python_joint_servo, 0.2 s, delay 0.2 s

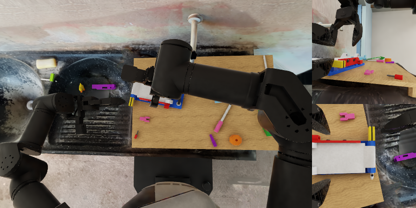R joints 78 -172 -81 -85 -90 70 9, 430 66 114, 4 19 -98, 98 -20 0, 91. L joints -45 57 -62 -61 -87 -64 73, 389 213 96, 9 -100 0, -1 0 -100, 25. Camera 281 -5 890, 12 9 -99, 1 -100 -9
right.servo_j([1.353, -2.998, -1.416, -1.480, -1.569, 1.228, 0.158])
right.gripper.move(0.091)
left.servo_j([-0.780, 0.997, -1.084, -1.069, -1.524, -1.118, 1.279])
left.gripper.move(0.025)

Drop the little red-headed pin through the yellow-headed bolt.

right.servo_j([1.335, -2.995, -1.404, -1.485, -1.579, 1.216, 0.159])
right.gripper.move(0.092)
